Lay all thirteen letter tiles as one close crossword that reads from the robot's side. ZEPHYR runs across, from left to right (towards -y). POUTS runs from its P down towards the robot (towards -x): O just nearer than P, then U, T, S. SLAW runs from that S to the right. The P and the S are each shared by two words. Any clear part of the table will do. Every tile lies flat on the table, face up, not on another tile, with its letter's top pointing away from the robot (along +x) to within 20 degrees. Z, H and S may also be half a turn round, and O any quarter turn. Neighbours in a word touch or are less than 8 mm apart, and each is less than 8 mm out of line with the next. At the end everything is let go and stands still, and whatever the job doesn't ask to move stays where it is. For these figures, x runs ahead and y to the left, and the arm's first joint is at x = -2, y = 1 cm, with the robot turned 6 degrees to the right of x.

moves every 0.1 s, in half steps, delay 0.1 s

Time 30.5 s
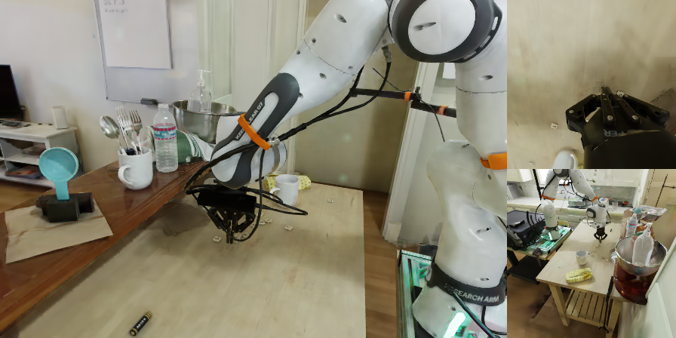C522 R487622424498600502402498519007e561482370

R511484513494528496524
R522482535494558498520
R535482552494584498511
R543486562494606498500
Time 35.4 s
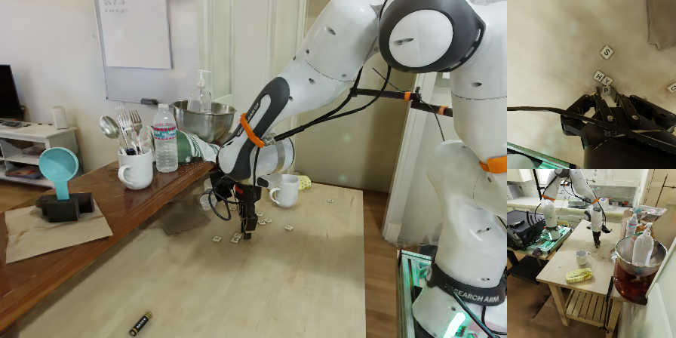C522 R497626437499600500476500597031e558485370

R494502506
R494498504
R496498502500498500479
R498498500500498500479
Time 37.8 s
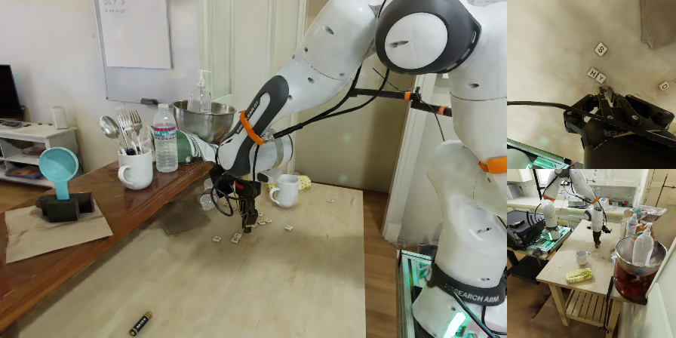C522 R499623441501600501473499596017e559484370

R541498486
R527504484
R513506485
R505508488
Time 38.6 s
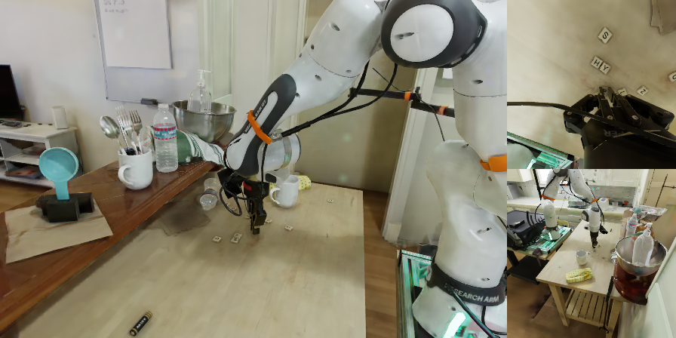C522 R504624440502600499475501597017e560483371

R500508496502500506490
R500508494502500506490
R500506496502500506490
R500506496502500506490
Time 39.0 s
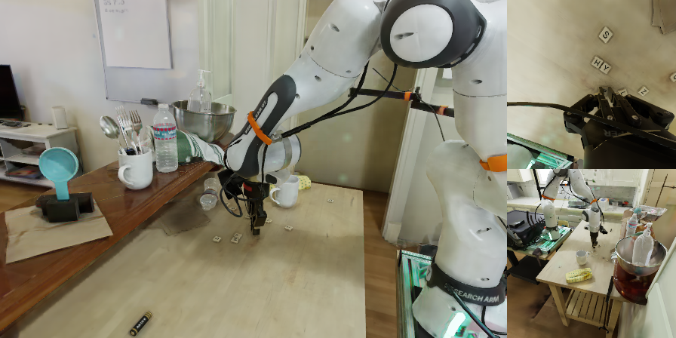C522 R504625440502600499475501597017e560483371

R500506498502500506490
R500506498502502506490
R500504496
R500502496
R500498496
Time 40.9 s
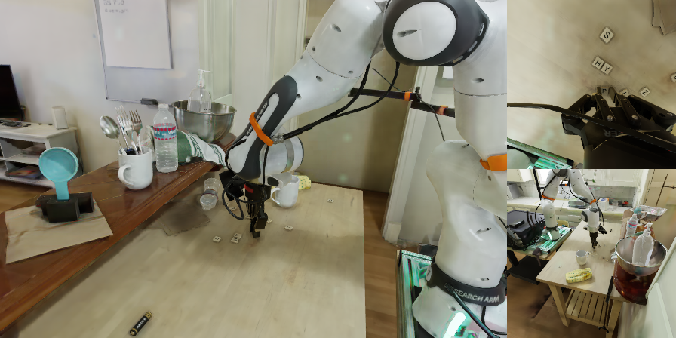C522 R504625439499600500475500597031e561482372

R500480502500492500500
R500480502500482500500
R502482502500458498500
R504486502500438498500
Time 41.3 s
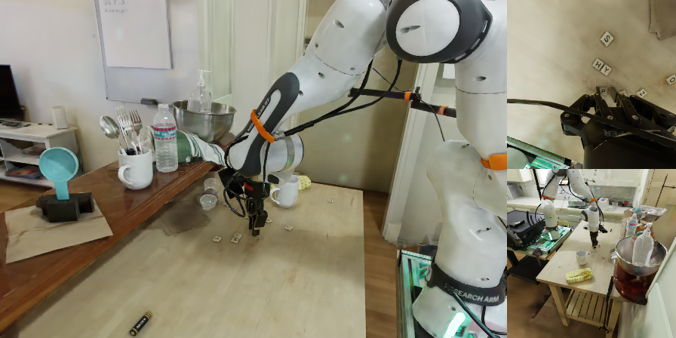C522 R503623439498600500467499594031e563481373

R504490504500414498500
R504492502500398498500
R502492504500386498500
R498492504502382498500
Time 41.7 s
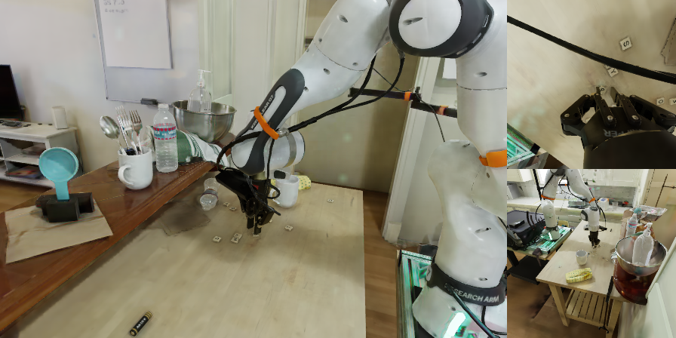C522 R503623439499600499427500568031e565480376

R496494504502380498500
R496494504502380500500
R496498506502390498500
R498500508502400498500
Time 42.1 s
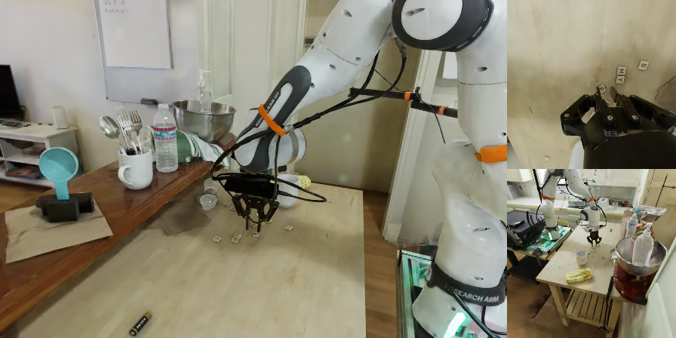C522 R503622439498600498401499514031e567479380

R500506508502424498500
R504512506502444498500
R506516506504466496500
R508518504504482496500
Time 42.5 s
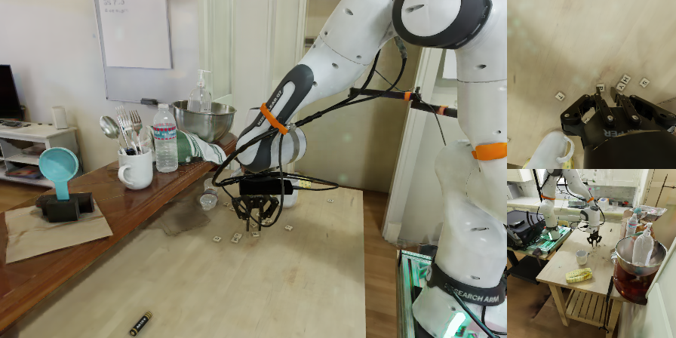C522 R502622439498600498402497481031e568478382

R510518501504490496500
R512520501504494496500
R514520503504496496500
R514518503504498496500
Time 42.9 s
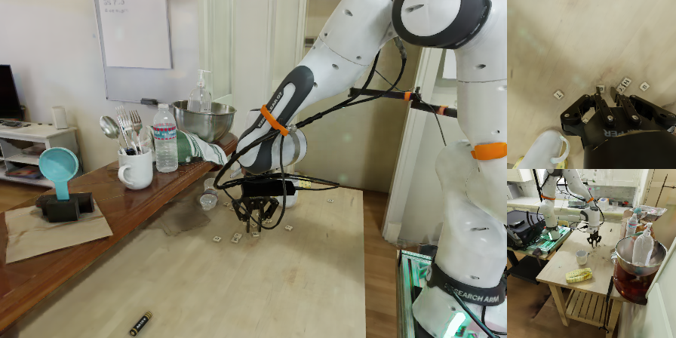C522 R503623438498600498403497477031e568478382

R512516505
R510514505
R508512506
R508512506
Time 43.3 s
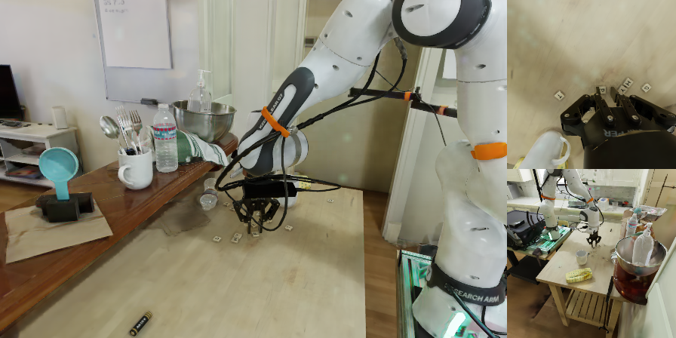C522 R503623438498600498403497477031e568478382

R508512506
R506512506
R504510506
R502508504
R500506504
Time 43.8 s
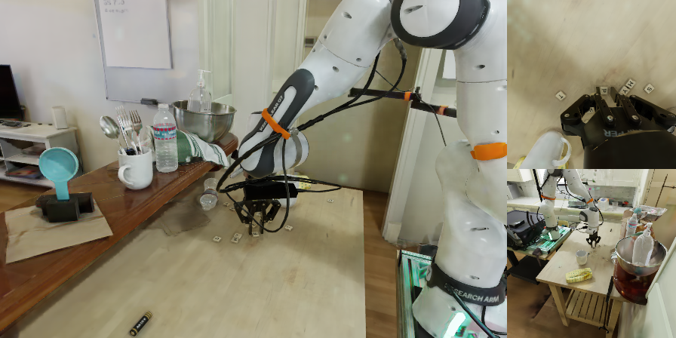C522 R505624439499600499403499476031e567479382

R498502502
hold
R496498502
R496498500
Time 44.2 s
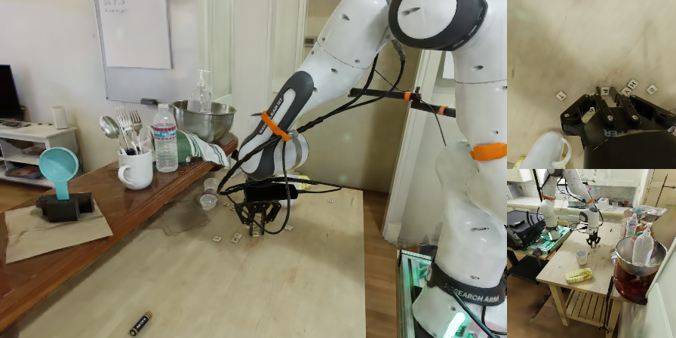C522 R505625439499600499403499476031e567479382

R496498500
R496498500
hold
hold
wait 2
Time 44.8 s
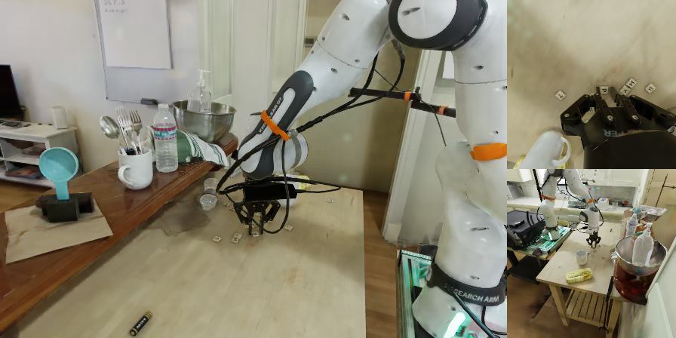C522 R504625439499600500403499477031e567479382

hold
R500504500
R498508500
R496510500
R496510500
R496508500
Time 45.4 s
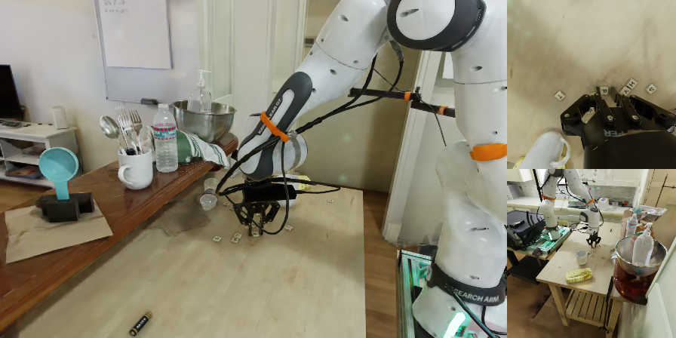C522 R504626439500600500403500476031e566480382

R498506502
R498504502
hold
hold
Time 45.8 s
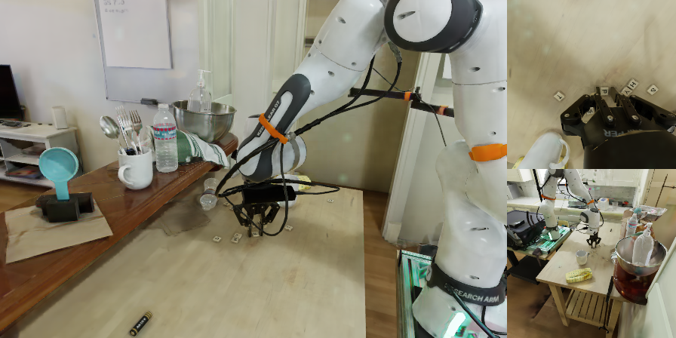C522 R504626439500600500403500477031e565480382

R498500500
hold
R498500498
hold
R500498498
R500498498500498500479
R502498498500498500479
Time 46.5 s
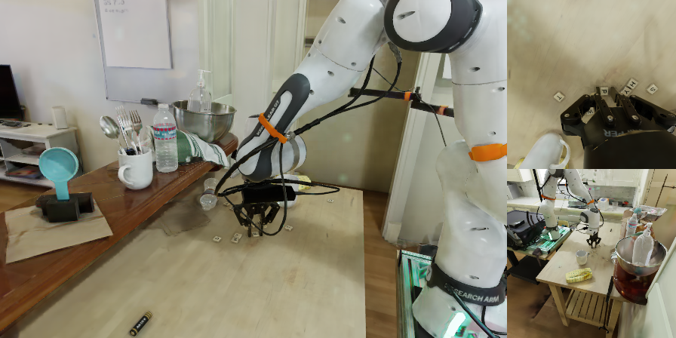C522 R504626439500600499403500477027e565480382

R502498498500498500483
R504500498500498500493
R504500498500498500493
R504500498500498500493
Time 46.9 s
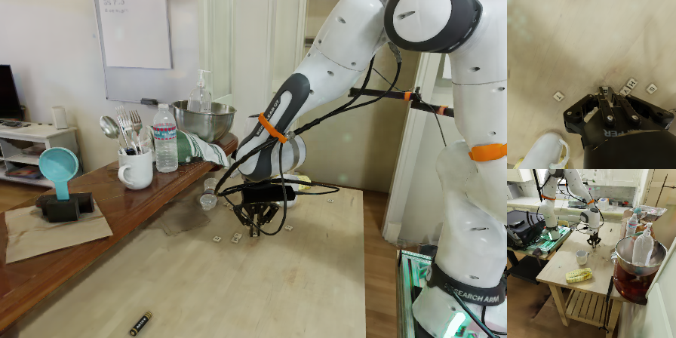C522 R504626439500600500403500477017e565480382

R504500498
R504500498
R504500498
R504500498
R504500498
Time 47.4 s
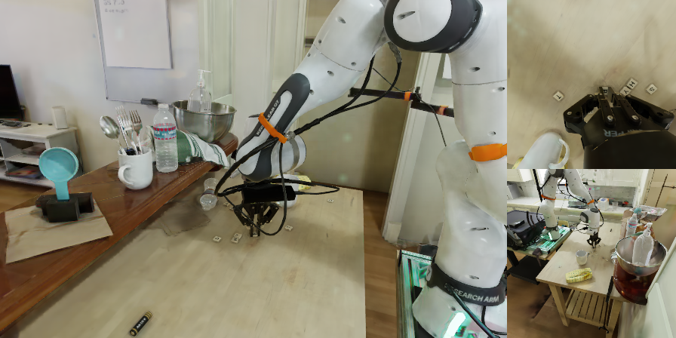C522 R504626439500600500403500476017e565480382

R504500498
R504500498
R504500498
R504500498
R504500498
R504500498
hold
R504492498
R502486498
R502480498
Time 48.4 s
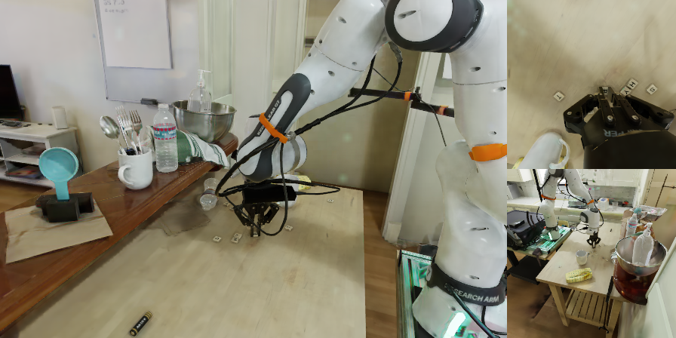C522 R504626439500600500403500477017e566480382

R498474500
R462464472498518500490
R429456446498534500490
R401468419498560498490
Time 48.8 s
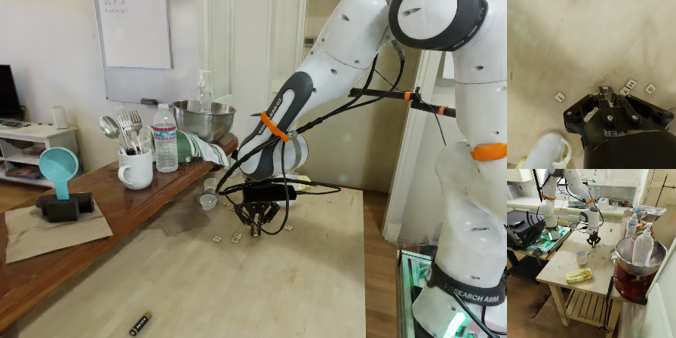C522 R502624436499600499402498483017e566479380

R385484410500580496490
R415498441500580496490
R447510477500574494490
R476516507500550494490
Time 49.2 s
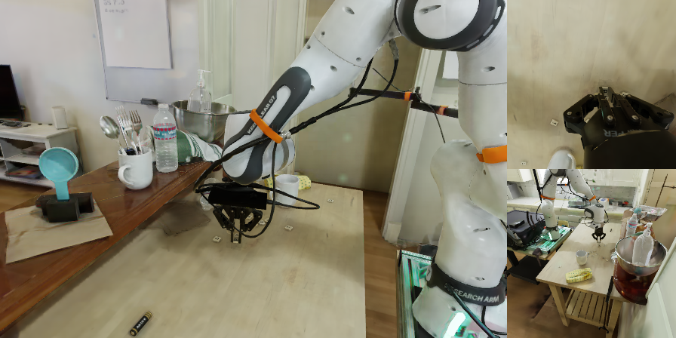C522 R489622422497600499402498519017e565480375

R487514521500532494490
R487508519500518496490
R483504513500510498490
R480502509500508498490
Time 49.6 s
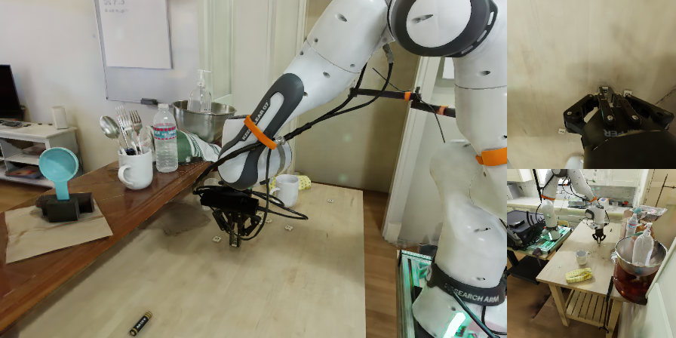C522 R490625424499600499404499529017e563481374

R480502509500506498490
R478502509500506498490
R479504511500506498490
R479504511500506498490
R481504511
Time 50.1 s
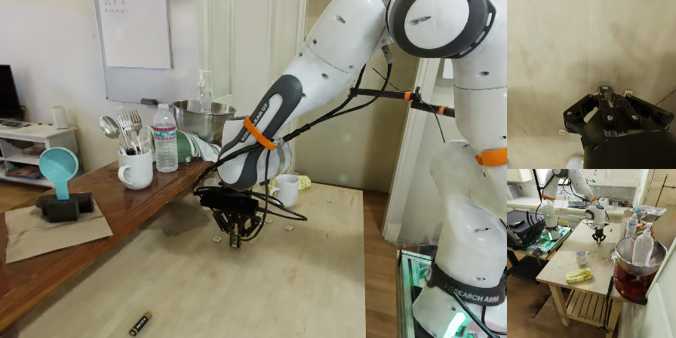C522 R490625424499600499404499530017e562482374

R480502509
R478500509
R478500509
R478498509
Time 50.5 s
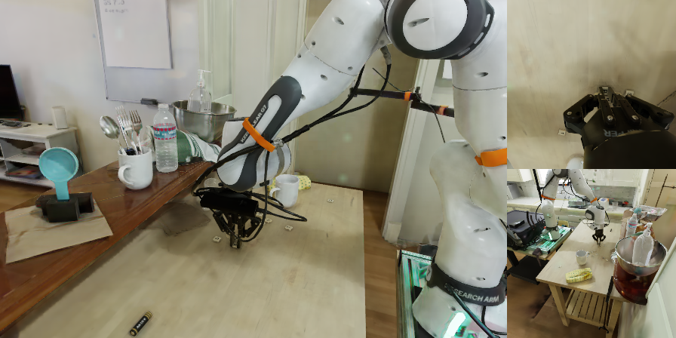C522 R490626425499600500405499530017e561482374

R482500507
R488502503
R494502498
hold
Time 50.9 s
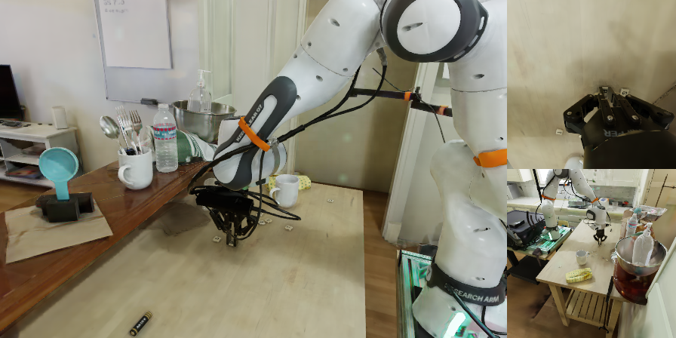C522 R488626426499600500405500532017e560483374

hold
hold
R504498498
R502498500
hold
hold
hold
hold
hold
hold
R502498498
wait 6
R502498498500500500514
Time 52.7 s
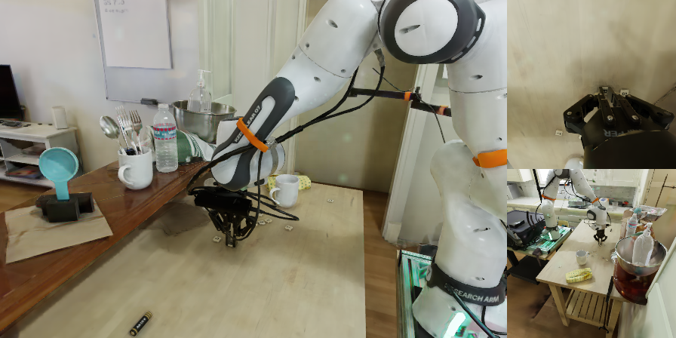C522 R488626425500600499405500532017e560483374

R502498498500500500514
R504490500500500500513
R504480500
R503472514500490500500
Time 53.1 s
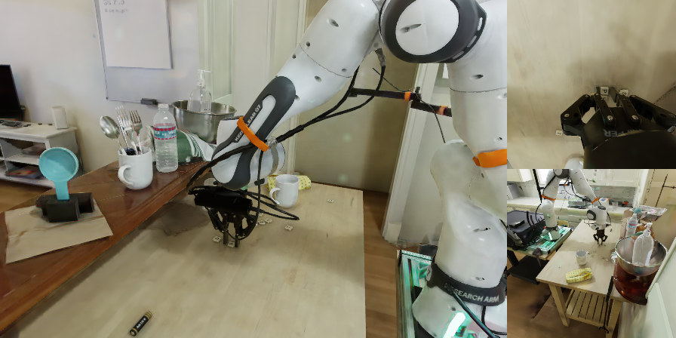C522 R487625425499600499405500532031e561483375

R502466528500480500500
R500468566500452500500
R498472602500428500500
R492480641502406498500
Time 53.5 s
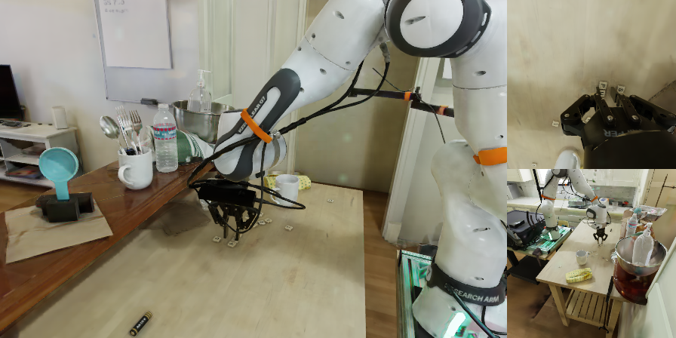C522 R488620431499600499401499514031e562482378

R487488663502392498500
R479500673502384498500
R476514678502380496500
R473528666504384496500
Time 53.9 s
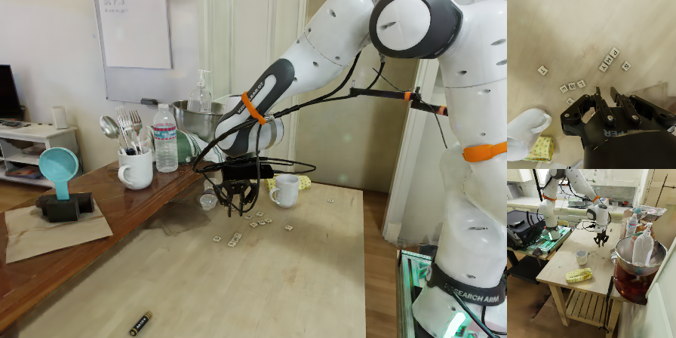C522 R488615455498600498409497459031e562484389

R470538654504390496500
R470548616504412494500
R471552584502434494500
R475550547502460496500
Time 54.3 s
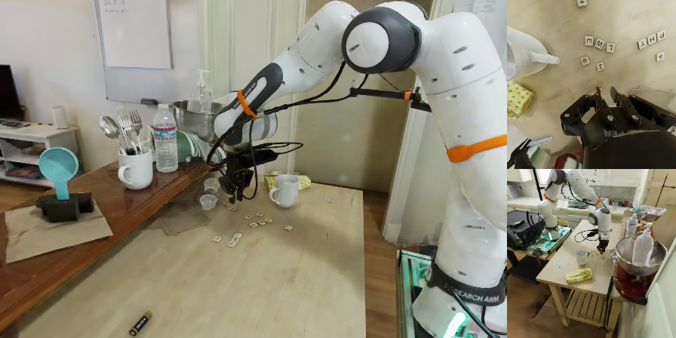C522 R487617474499600499437498423031e558491399

R479546523502476496500
R485540511502486496500
R488534507502490498500
R492530506502492498500
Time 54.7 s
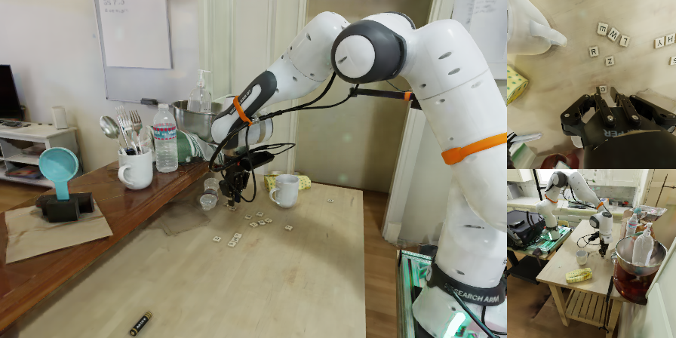C522 R486621475500600498443498418031e555494401

R494528508502494498500
R496528508
R496528508
R496526508
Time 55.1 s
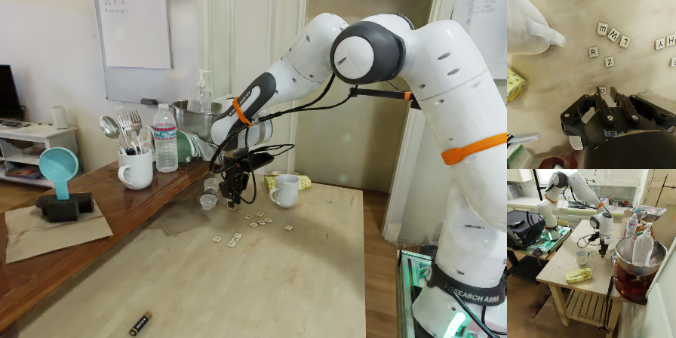C522 R486622475500600498443498418031e555495402

R494524508
R494522508
R494522508
R494522508
R495520510
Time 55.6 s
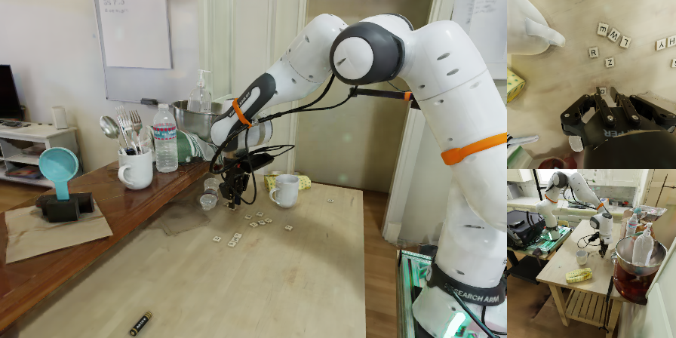C522 R487623475501600498444499417031e555495402

R493516510
R493508510
R492502506
R496498504
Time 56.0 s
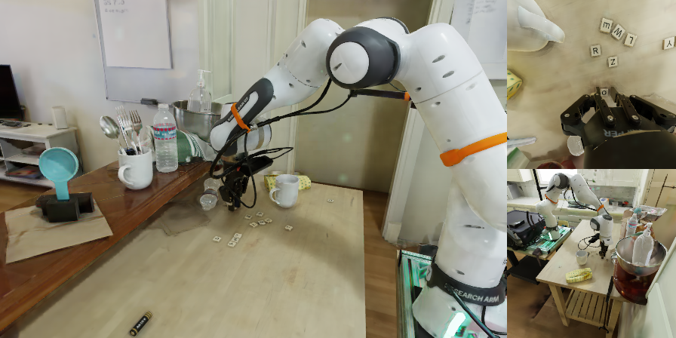C522 R486625476501600499445500416031e554497402

R498496502
hold
hold
R502498496
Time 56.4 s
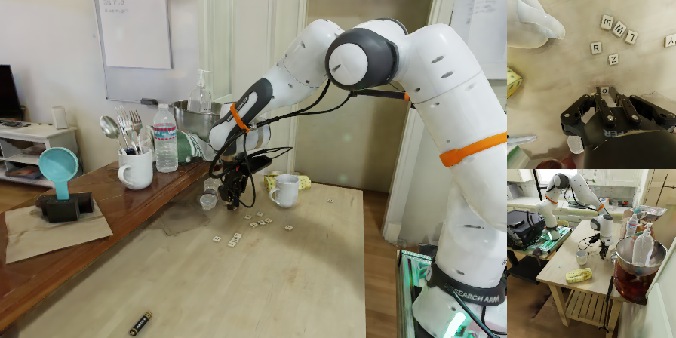C522 R486625476501600499445500416031e553497402

R502500496
R502500496
R502498496
R502498498
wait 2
R502498498
R502498498
R502498498
R502498498
R502498498
R502502498
R502506500
R500508500
R500510500
R500510500
R500512500
R500510500
R500510500
R500510500
R500508502
R500508502
R500506502
R498502502
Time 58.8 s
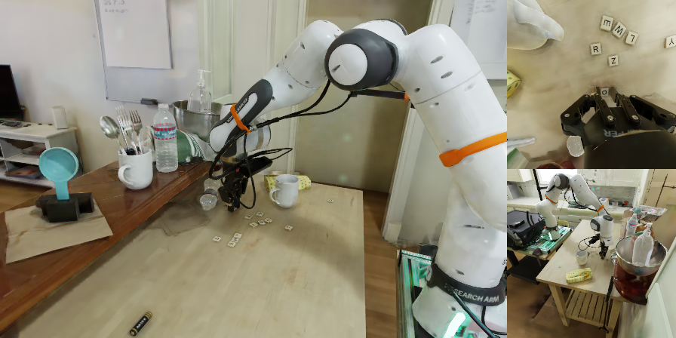C522 R486626476501600499445500416031e553497403

hold
R498498502502500502479
R498498500500500502479
R500500498500500500483
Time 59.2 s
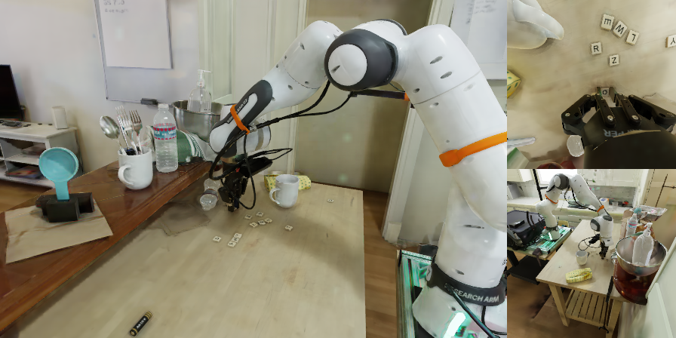C522 R486626476501600499445500416017e553497403

R502500498500500500493
R502500498500500500493
R502500498500500500493
R502492498
R502486498
R502478498
R502472498
R503464484
R506456472500498500490
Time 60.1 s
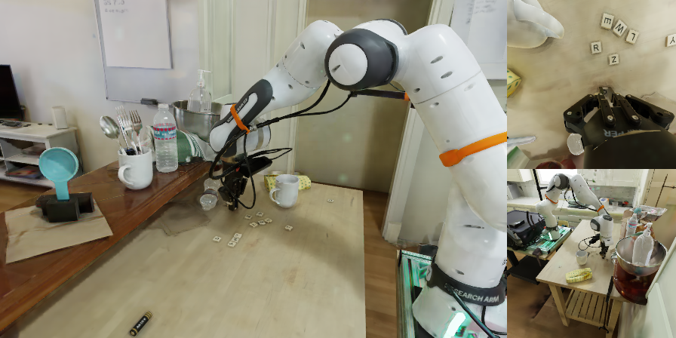C522 R485625477500600500445500416017e554496402

R516458431500494498490
R524460395500490498490
R532466354500486498490
R537470330500484498490
